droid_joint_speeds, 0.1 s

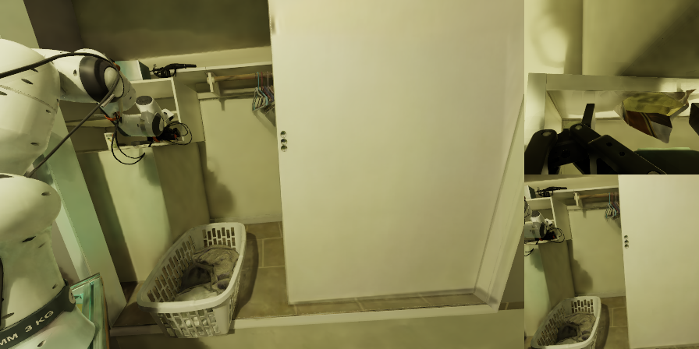R joints 34 25 21 -92 -4 174 -4, 682 -522 841, 73 -44 -52, 53 85 3, 87. Camera -513 -157 826, 70 -67 -23, -71 -70 -9

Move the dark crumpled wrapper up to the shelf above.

[0.07, -0.02, -0.08, -0.01, 0.03, -0.01, -0.03, 0.01]
